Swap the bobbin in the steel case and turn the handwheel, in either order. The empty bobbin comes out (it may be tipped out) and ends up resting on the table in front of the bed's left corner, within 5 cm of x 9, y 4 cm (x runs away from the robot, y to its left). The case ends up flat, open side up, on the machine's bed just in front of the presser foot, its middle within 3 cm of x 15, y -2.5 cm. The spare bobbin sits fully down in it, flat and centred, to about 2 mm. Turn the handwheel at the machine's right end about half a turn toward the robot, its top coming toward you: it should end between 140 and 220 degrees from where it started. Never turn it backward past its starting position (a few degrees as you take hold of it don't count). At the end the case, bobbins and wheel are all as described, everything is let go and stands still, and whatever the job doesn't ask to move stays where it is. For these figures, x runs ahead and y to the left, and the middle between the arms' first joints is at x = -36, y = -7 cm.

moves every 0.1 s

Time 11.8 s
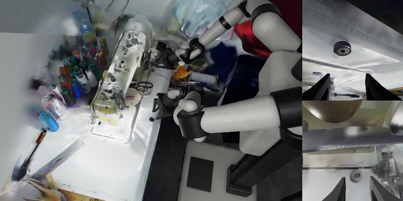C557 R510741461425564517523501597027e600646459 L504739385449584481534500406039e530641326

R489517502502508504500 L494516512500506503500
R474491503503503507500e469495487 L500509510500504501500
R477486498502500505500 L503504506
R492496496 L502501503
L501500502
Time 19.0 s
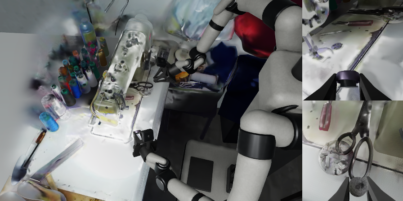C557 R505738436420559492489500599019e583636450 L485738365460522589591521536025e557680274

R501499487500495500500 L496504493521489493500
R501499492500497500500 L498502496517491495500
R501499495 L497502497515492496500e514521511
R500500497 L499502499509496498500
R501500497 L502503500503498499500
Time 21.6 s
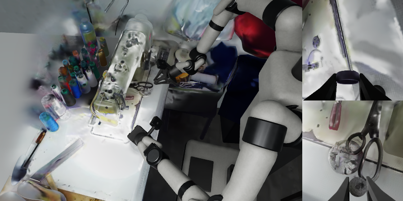C557 R505737432420559488485500599019e582636450 L484740366474574562565561455025e546663274

L497495501468516517500
L498493505469517517500
L497493505468517517500
L496493504468516518500
L496492506469517518500
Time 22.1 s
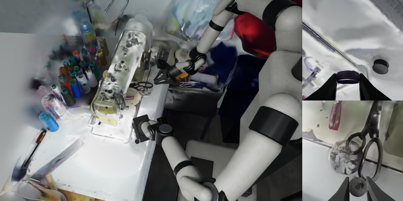C557 R505737432420559488485500599019e582636450 L485740366463589527532540414025e540655280

L496492505469517517500
L490495504471515516500
L486499505474515515500
L478509509484513510500
L472516511494510504500
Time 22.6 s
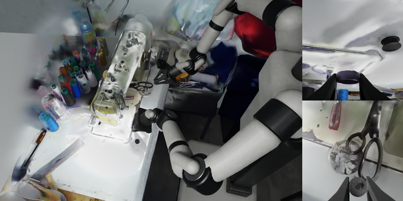C557 R505737432420559488485500599019e582636450 L479742371445583502498500400025e533653295

L476518507499505501500
L484517505500502501500
L496515502
L501509503
L499503501
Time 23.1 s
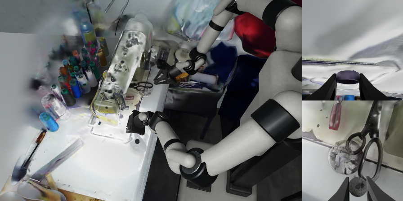C557 R505737432420559488485500599019e582636450 L474748372444583503494500400025e532657300

L498503500
L498502499
L498500499
L498499499500500501514
L498499499500500501513
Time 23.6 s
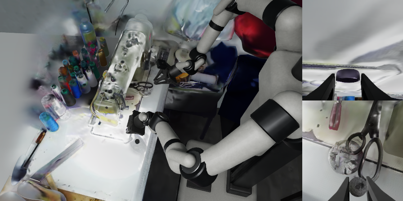C557 R505737432420559488485500599019e582636450 L474749372444583503494500400029e532658300

L498499499500500501508
L498499499
hold
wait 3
R496501488500497501500 L505490499
R492502476499494501500 L510480497
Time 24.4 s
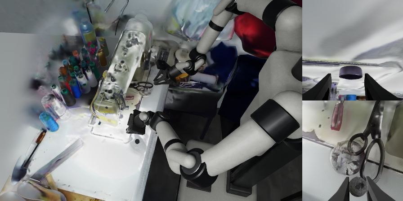C557 R505737430420559486482499598019e581637449 L475747373444582505493501400037e532656298

R485503458499490501500 L514472483500494498500
R482504448499487502500 L515471466499488496500
R480504441499486502500 L516474449499484494500
R479505438498485502500 L516476443499482493500
R478505437498485502500e480520484 L516478440499480493500
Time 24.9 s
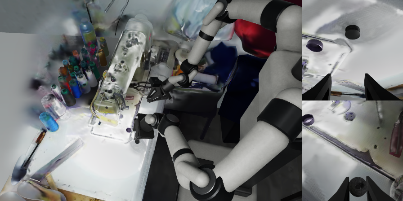C557 R496739403424556468460499592019e572642443 L484733356452587495515503401037e537645284

R479505437498485502500e481521483 L517477443499480493500
R482507443498487501500 L517479449499483493500
R483508449499489501500 L514481453500484494500
R481507459499493501500 L512484459500486495500
R479506465498496500500 L511485465499488496500
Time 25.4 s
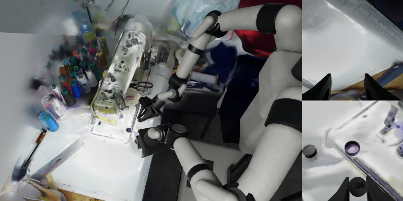C557 R486742380430554454445499583019e563650434 L491724334464592486541502409037e546633271

R483507475 L507491480499493497500
R486506481 L502496492499497499500
R493505490 L501500497
R498502495 L501499499
hold
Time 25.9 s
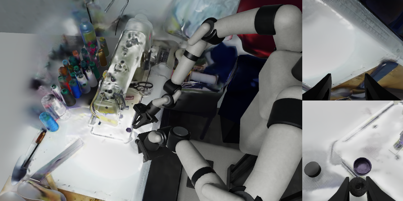C557 R481744374430554453444499583019e560654429 L492723330465592484544501410037e548631269

L502500499
hold
hold
hold
hold
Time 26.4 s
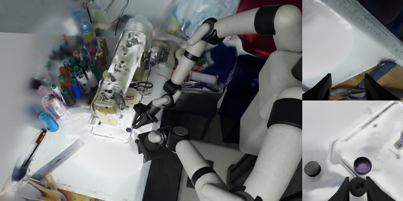C557 R481744374431554453444500583019e560654429 L492723330466592483545500411037e548631269

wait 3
R493499497500500501500
R487499494499500502500
R485498492
R488500491499500501500
R491500494
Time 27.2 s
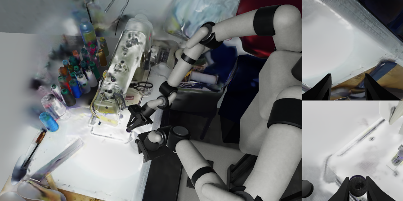C557 R475743371429552453445500583019e558656426 L492723330466592483545500411037e548631269

R495500496
R497500498
R497500499
hold
hold
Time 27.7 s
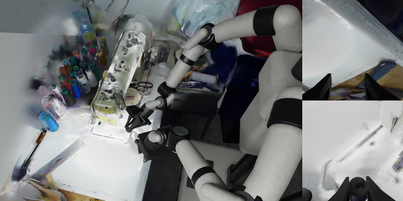C557 R473743370429552453445500583019e557657424 L492723330466592483545500411037e548631269

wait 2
R501501500
R502501500
R502502501
R502504501
R502504501
R501505501
R501504499
R501503499
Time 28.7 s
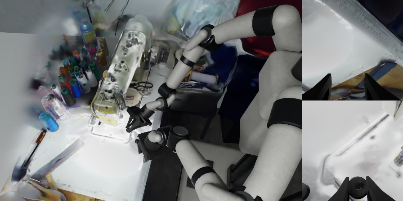C557 R474746371429553453445500583019e557658424 L492723330466592483545500411037e548631269

R500502498
R500502499
R500503499
R501503500
R501503500
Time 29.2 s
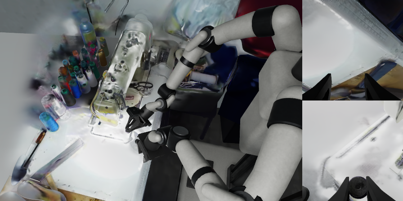C557 R473746370429552453445500583019e557659423 L492723330466592483545500411037e548631269

R502503500
R502502500
R502502500
R502502500
R502502501
R501502501
R501501501
hold
R501500500
R501498499
R500498500500500500514
R500498500500500500507
R500499502
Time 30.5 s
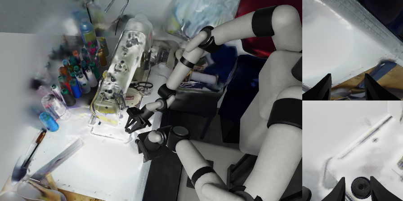C557 R473746370429551452444500583028e557659423 L492723330466592483545500411037e548631269

R500499502
R499498502
R499498502
R499499502
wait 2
R500498501
R500497501
R502490501
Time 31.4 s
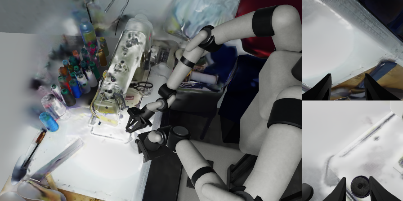C557 R474746370429552452444500583026e558659424 L492723330466592483545500411037e548631269

R504482502
R509479505500501501507
R514481509501501501507
R515485510501501500506
R511485509
